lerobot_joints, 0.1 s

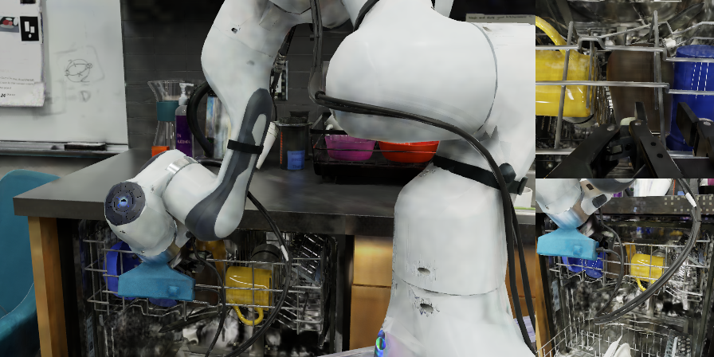R joints -3 52 26 -112 -119 125 146, 627 144 -147, 66 -39 -65, 51 86 0, 34. Camera -431 353 294, 91 -34 -23, -35 -94 0
{"j1.pos": -3.3, "j2.pos": 52.0, "j3.pos": 26.4, "j4.pos": -111.6, "j5.pos": -118.8, "j6.pos": 124.6, "j7.pos": 146.3, "grip.pos": 39}

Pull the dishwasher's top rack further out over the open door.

{"j1.pos": -3.3, "j2.pos": 52.4, "j3.pos": 26.3, "j4.pos": -111.0, "j5.pos": -118.9, "j6.pos": 124.8, "j7.pos": 146.1, "grip.pos": 0}
